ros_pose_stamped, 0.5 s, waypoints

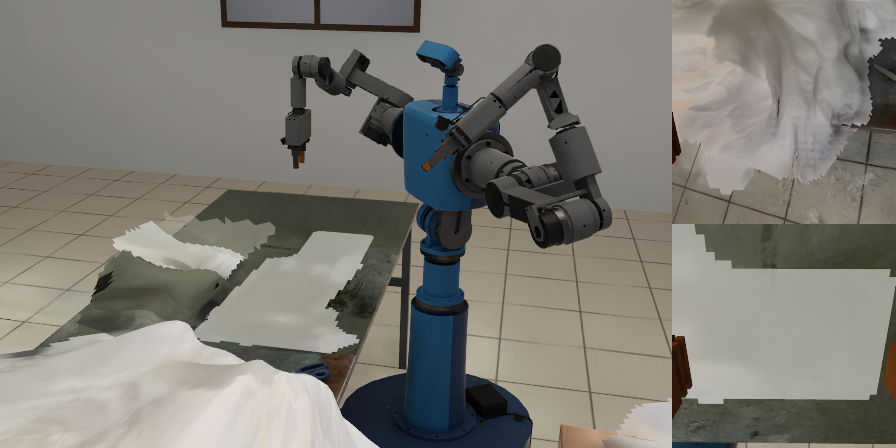R 275 -426 280, 1 0 -100, -55 -83 0, 57. L 302 498 520, 79 -1 -62, -30 -88 -37, 68. Camera 947 1737 904, -32 -88 -34, -94 34 0
right_pose: {position: {x: 0.2755, y: -0.4259, z: 0.2803}, orientation: {x: -0.957, y: 0.289, z: -0.005, w: 0.001}}
right_gripper: {position: 0.0569}
left_pose: {position: {x: 0.3020, y: 0.4975, z: 0.5204}, orientation: {x: -0.872, y: 0.220, z: -0.426, w: 0.103}}
left_gripper: {position: 0.0680}

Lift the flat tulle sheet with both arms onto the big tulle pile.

right_pose: {position: {x: 0.2747, y: -0.4257, z: 0.2803}, orientation: {x: -0.701, y: 0.713, z: -0.004, w: 0.001}}
right_gripper: {position: 0.0554}
left_pose: {position: {x: 0.3028, y: 0.4966, z: 0.5186}, orientation: {x: -0.872, y: 0.221, z: -0.425, w: 0.103}}
